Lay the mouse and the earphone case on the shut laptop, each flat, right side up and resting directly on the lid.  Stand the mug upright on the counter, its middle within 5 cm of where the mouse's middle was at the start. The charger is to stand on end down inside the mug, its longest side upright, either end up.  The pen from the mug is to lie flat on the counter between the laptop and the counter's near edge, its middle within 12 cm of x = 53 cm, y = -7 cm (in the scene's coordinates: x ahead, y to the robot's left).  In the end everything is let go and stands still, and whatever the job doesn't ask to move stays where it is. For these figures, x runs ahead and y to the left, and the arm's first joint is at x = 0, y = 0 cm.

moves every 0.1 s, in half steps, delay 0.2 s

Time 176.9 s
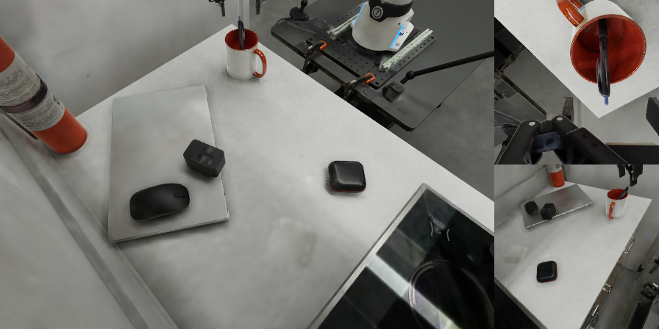C562 R495600404499596527400501493063e590485442

R496542503499500504477
R496528503499500506487
R494518503499498506500
R494510503499498506500
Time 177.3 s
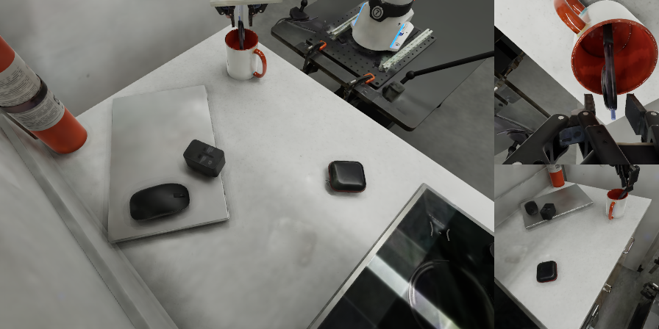C562 R496605404502596527400503495030e587486441

R494506503499498506500
R494506503499496506500
R494506503499496506500
R495506505499498506470
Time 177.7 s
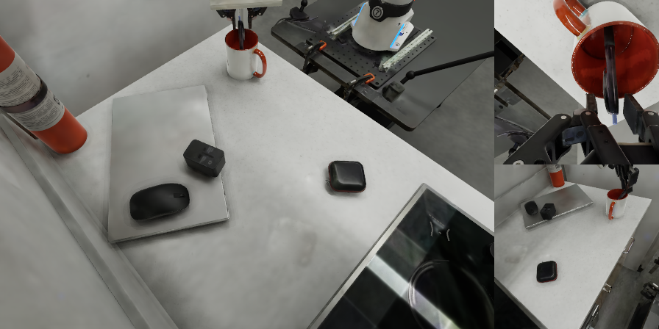C562 R496606404502596527400503496030e586486441

R497502507501498506470
R499500506501498504472
R501496504500498502482
R503496504500500502486
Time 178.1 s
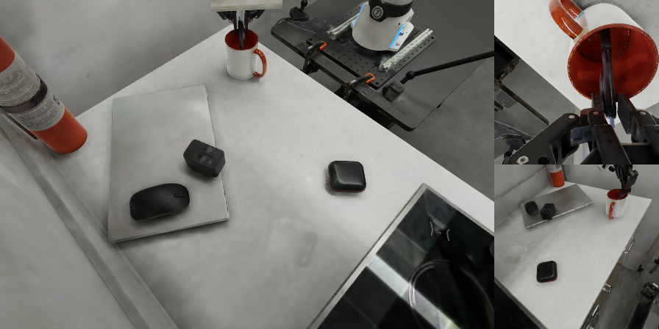C562 R495607404499596527400501495014e587486441

R503496504500500500486
R503496504500500500486
R500496502
hold
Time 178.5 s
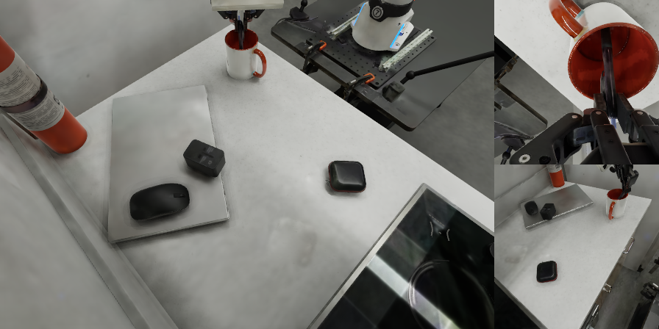C562 R495607404499596527400500494014e587486441

hold
hold
R500478508
R499456514
R499422527
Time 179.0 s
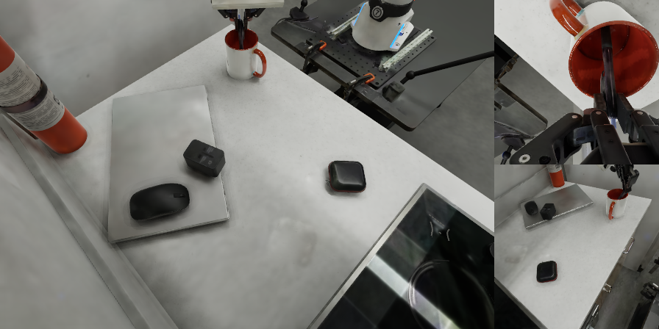C562 R495606404498596526400500495014e589486442

R502396534
R503380538
R505374536
R507392525497498494490
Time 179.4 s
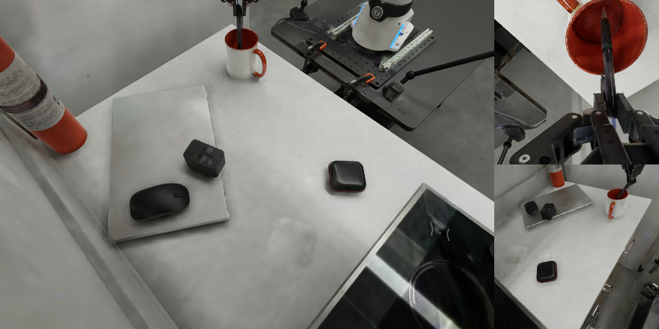C562 R494595409496596528400498495014e594484444

R509412515497498493490
R515438493494492489490
R520456476491488483490
R528472452486476478490
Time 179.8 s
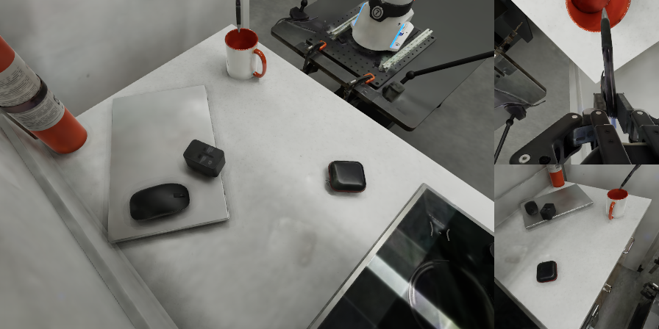C562 R494580415495596528400496494014e601483448

R534478433481464473490
R540492407476450468490
R543502390471440463490
R537522381468434459490
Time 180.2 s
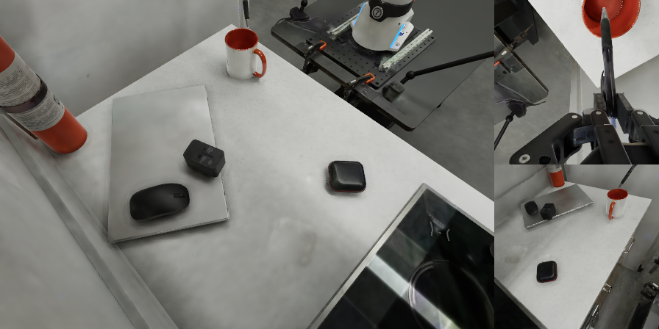C562 R498577409499598522402503480014e602483448

R526538379468430457490
R510558382467428455490
R499570384467426455490
R485584389467426455490
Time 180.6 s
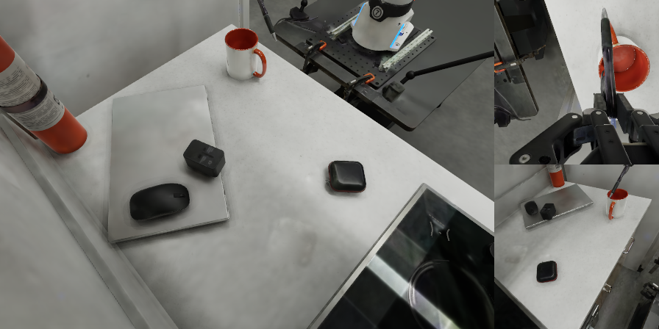C562 R504581394510599509416513447014e598484446

R478592392467428455490
R469600400467430455490
R462604405467430455490
R453610413467432455490
